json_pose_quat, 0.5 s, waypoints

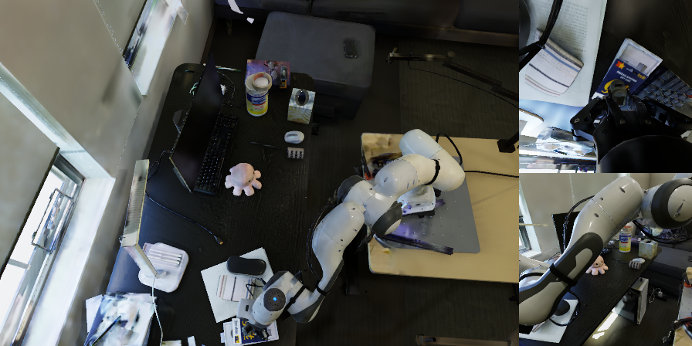R 615 575 58, 23 20 -95, -62 79 1, 34. Camera 558 627 1514, 4 -44 -90, -100 -6 -1
{"arm": {"position": [0.615, 0.575, 0.058], "rotation": [0.143, -0.321, 0.934, 0.057], "gripper": 0.034}}

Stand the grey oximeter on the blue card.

{"arm": {"position": [0.617, 0.584, 0.051], "rotation": [0.159, -0.330, 0.929, 0.053], "gripper": 0.015}}
